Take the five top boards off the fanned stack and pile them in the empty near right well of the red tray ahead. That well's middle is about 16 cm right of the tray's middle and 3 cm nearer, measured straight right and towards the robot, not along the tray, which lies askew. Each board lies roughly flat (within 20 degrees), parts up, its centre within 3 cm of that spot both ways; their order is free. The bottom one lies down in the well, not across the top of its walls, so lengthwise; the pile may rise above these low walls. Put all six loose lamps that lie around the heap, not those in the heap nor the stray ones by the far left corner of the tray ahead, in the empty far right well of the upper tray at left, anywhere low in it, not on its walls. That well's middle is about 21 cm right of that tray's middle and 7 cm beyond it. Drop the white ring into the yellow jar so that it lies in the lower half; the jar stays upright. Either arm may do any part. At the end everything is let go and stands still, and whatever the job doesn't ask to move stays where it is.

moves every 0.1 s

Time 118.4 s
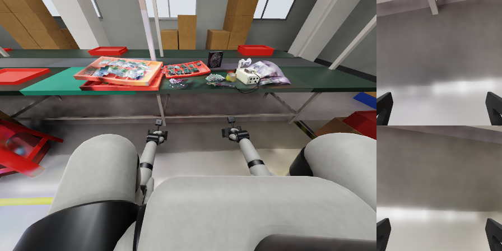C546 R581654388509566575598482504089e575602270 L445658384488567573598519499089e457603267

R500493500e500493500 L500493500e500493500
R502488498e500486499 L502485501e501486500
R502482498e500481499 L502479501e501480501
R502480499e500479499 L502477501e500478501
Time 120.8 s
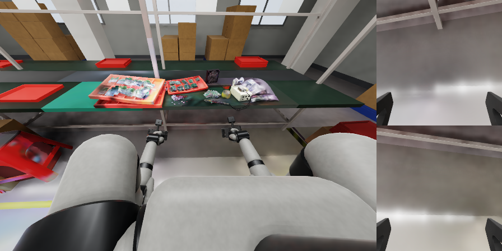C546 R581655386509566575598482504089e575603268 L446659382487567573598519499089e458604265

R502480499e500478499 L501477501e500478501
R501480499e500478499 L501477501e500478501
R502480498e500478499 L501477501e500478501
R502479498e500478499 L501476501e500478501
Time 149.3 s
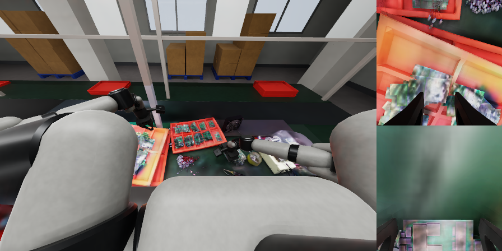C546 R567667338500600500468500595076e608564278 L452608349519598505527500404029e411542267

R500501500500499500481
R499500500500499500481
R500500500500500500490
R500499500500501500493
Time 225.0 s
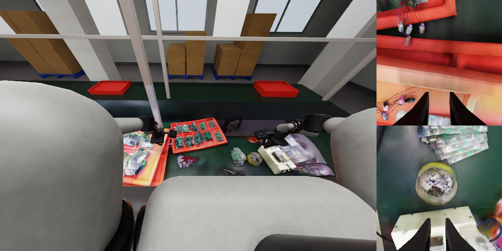C546 R609627333490600500498500600013e621525259 L461641345503600506500506400020e422540281

L533495457500519501500
L533500455499521501500
L533504454498524501500
L535507454498526501500
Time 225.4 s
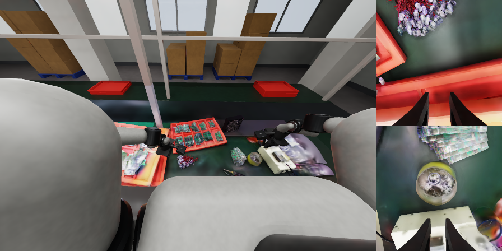C546 R609627333490600500498500600013e621525259 L474643326503600504469504405020e422538279

L536508455498526501500
L537509457497527501500
L536509460497528501500
L527510471499522501500e508511509
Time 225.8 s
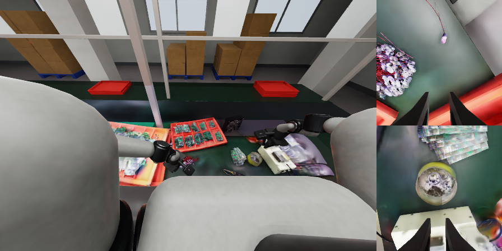C546 R609627333490600500498500600013e621525259 L487648309502600500436501423020e425540282

L522511477499516500500e507513507
L512520485498511500500
L506527490497510500500
L499526497499505501500
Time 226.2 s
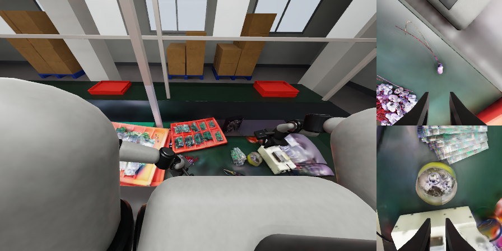C546 R609627333490600500498500600013e621525259 L491656305501600498425500434020e427546285

L501520498
L503514498
L501510499
L500506500
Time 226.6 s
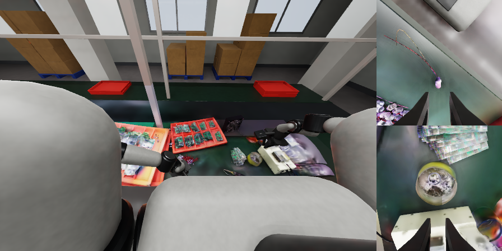C546 R609627333490600500498500600013e621525259 L491661304501600497424499435020e429550286

L500504500
L500503500
L501501501
hold
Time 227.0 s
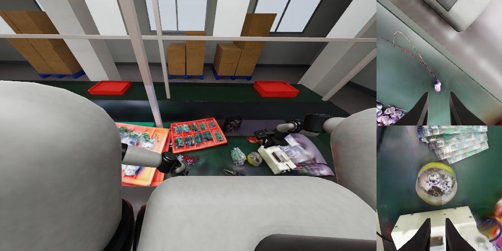C546 R609627333490600500498500600013e621525259 L491662303501600497424499435020e429551286

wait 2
L500503502
L501505502
L501507501
L502505500
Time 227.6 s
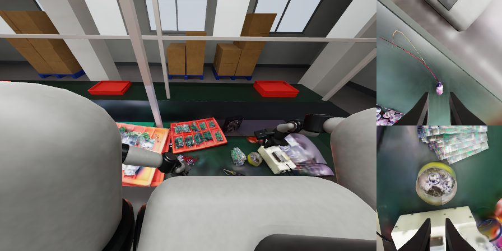C546 R609627333490600500498500600013e621525259 L491664304501600497424499435020e430552286

L501505500
L501505500
L501505500
L501504499
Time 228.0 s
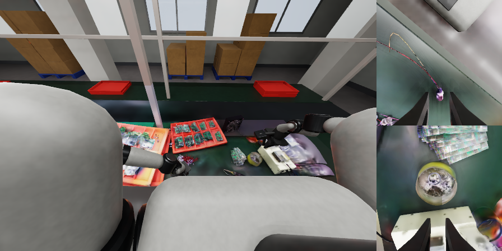C546 R609627333490600500498500600013e621525259 L491666304501600497424499435020e430553286

L501503500
L500502500
L500502500
L500501500500500500486
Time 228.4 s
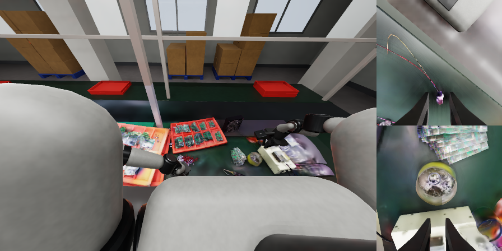C546 R609627333490600500498500600013e621525259 L491667304501600497424499435016e431554286

L500501500500500500486
L501500500500500500494
hold
hold
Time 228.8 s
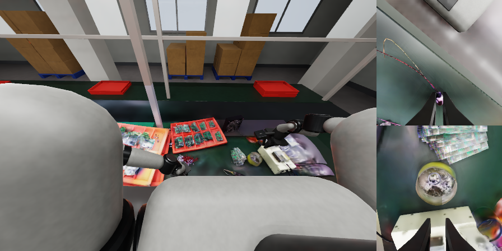C546 R609627333490600500498500600013e621525259 L492667304501600497424499435007e431554286

hold
hold
hold
L499489500500498500500
L499479500500496500500
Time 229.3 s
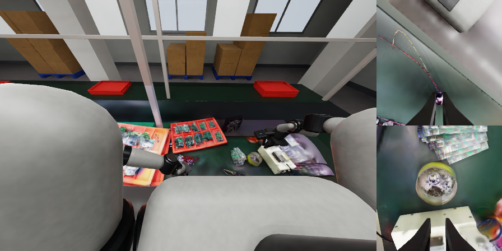C546 R609627333490600500498500600013e621525259 L493665304502600498425500434006e430553286

L497462503500490499500
L491452505500484500500
L482459515501477500500
L476470523501472500500
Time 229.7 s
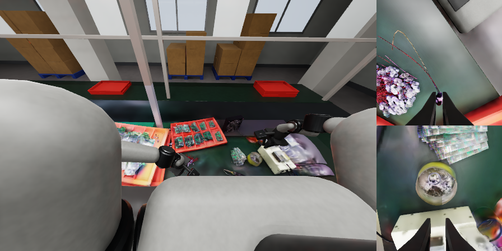C546 R609627333490600500498500600013e621525259 L490650309504600501443503418006e425545282

L465479531501469500500
L463483531501468499500
L462486533501467499500
L464487530500467498500
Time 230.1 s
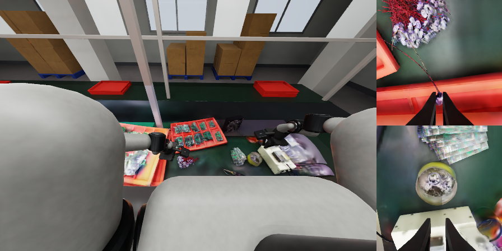C546 R609627333490600500498500600013e621525259 L475643325504600506485507401006e420542278

L464490531500470498500
L462492532500472499500
L458497535500473500500
L458500537500474499500
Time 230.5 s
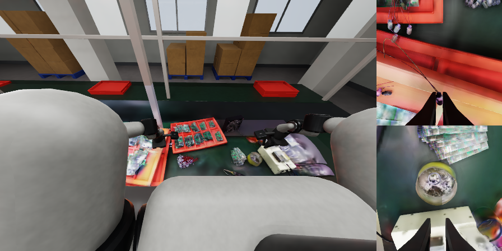C546 R609627333490600500498500600013e621525259 L459639341502600510525509404006e419544277

L464504532501475499500
L474505526501477498500
L489516513499482497500
L495526505499486498500
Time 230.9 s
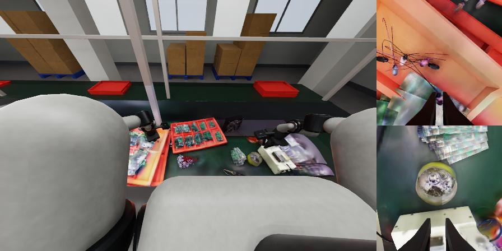C546 R609627333490600500498500600013e621525259 L448642353499599513552512416007e420550279

L503526497499492498500
L505521494498496499500
L503509497499498499508
L501501501500499499508
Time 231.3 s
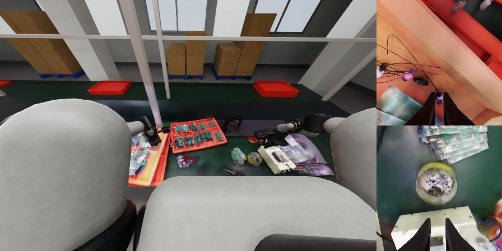C546 R609627333490600500498500600013e621525259 L449650351500599512557510418010e422556280

L501498501500500500506
hold
L502498499
L501498499
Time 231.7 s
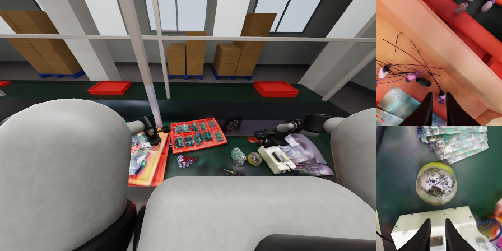C546 R609627333490600500498500600013e621525259 L449649351500599512557510419013e422556280

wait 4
L501486500
L500472500
L498462505500504498500
L494463507500507497500
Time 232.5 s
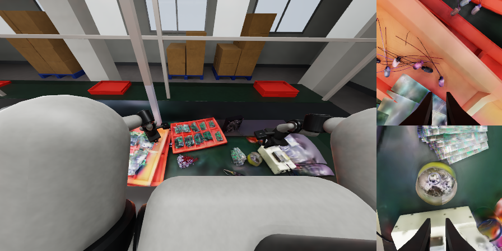C546 R609627333490600500498500600013e621525259 L449640352502599510555507417013e420549280

L490462512500515495500
L490461514499521492500
L485457517499522492500
L481458517499521493500
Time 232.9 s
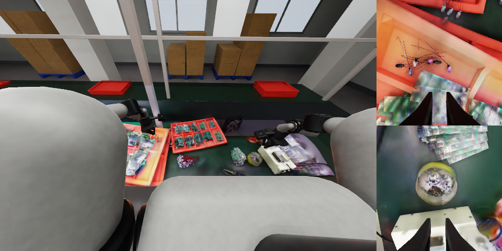C546 R609627333490600500498500600013e621525259 L448625356518598505529499404013e418538277

L487475511500512497500
L492491504501504501500
L497502498
L499503498
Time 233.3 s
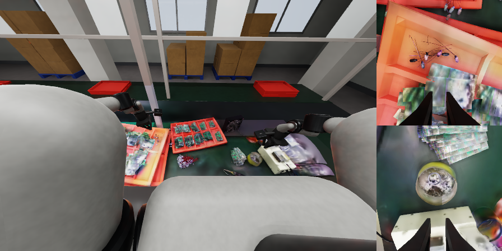C546 R609627333490600500498500600013e621525259 L445620358520598504523500403013e417535276

hold
hold
hold
hold
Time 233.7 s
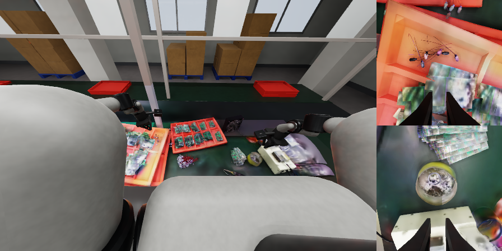C546 R609627333490600500498500600013e621525259 L445620358519598504523500403013e417535276

hold
hold
hold
hold
